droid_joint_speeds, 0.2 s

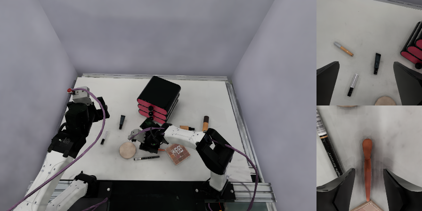R joints 53 109 69 -31 -12 -29, 217 15 27, 4 40 -92, 99 -11 -1, 43. L joints -16 52 55 -26 -18 -16, 306 268 291, 93 8 -36, 13 -98 13, 88. Camera -99 0 938, 55 -2 -84, 0 -100 3

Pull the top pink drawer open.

[0.00, 0.00, 0.01, -0.01, 0.00, 0.00, 0.51, 0.00, 0.00, 0.00, 0.00, 0.00, 0.00, 0.00]
